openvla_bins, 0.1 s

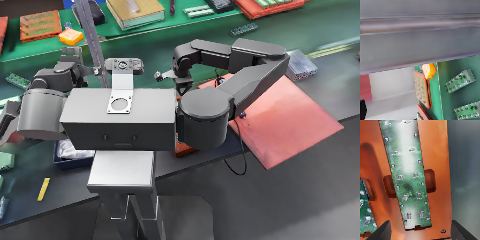R 2 -127 1143, -5 60 79, -27 -77 57, 51. L -367 -215 1034, 5 -51 86, 0 86 51, 100. Camera 928, -1 -62 -78

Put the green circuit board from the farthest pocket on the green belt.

127 130 128 127 125 120 128 128 128 128 128 128 128 252
